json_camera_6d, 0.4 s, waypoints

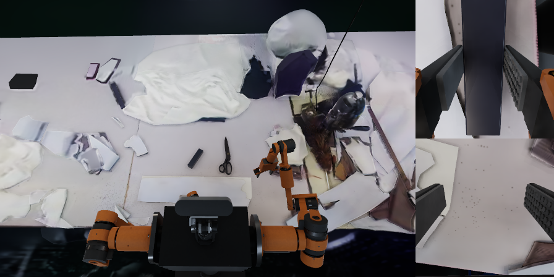R 328 213 1428, 2 52 86, 98 -19 9, 71. L -13 441 1410, 18 54 82, -17 84 -51, 34. Camera 1472, -2 -52 -85
{"right": {"position": [0.328, 0.213, 1.428], "rotation": [-0.208, -0.835, 0.510, 0.978, -0.190, 0.087], "gripper": 0.071}, "left": {"position": [-0.013, 0.441, 1.410], "rotation": [0.968, 0.047, -0.247, -0.172, 0.842, -0.512], "gripper": 0.034}}

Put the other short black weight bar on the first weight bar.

{"right": {"position": [0.328, 0.213, 1.428], "rotation": [-0.208, -0.834, 0.511, 0.978, -0.190, 0.088], "gripper": 0.072}, "left": {"position": [-0.015, 0.390, 1.330], "rotation": [0.966, 0.036, -0.255, -0.165, 0.848, -0.504], "gripper": 0.000}}
